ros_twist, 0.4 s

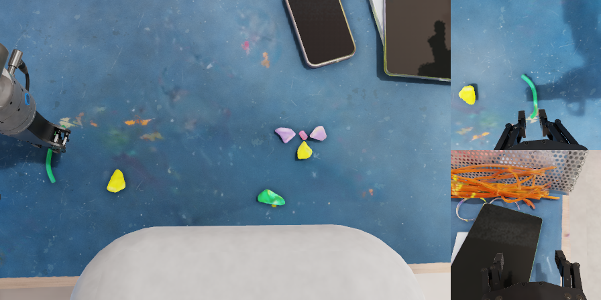R 474 -324 112, 79 23 -57, 27 -96 -1, 72. L 255 286 47, -9 2 -100, 25 97 0, 19. Camera 125 10 858, 15 5 -99, 2 -100 -4

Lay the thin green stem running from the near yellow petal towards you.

right_twist: {linear: {x: 0.000, y: 0.000, z: 0.000}, angular: {x: 0.00, y: 0.00, z: 0.00}}
right_gripper: {position: 0.072}
left_twist: {linear: {x: -0.003, y: 0.021, z: -0.052}, angular: {x: 0.00, y: -0.01, z: 0.00}}
left_gripper: {position: 0.019}
